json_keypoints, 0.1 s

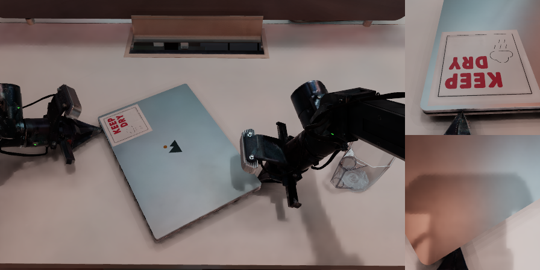R 418 -130 12, 4 49 -87, 100 -2 4, 0. L 541 221 15, 40 -80 -45, -90 -44 -1, 0. Camera 72 -10 603, 61 0 -79, -1 -100 0
{"right": {"points": [412.5, -189.3, 116.7, 407.9, -130.0, 12.0, 427.9, -130.3, 12.8]}, "left": {"points": [492.5, 316.9, 69.4, 531.6, 216.8, 15.2, 549.5, 225.6, 15.4]}}

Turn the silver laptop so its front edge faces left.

{"right": {"points": [383.9, -166.8, 119.3, 375.6, -105.0, 16.3, 395.6, -105.4, 16.4]}, "left": {"points": [511.4, 298.6, 68.5, 541.6, 194.9, 15.2, 560.2, 202.2, 15.4]}}
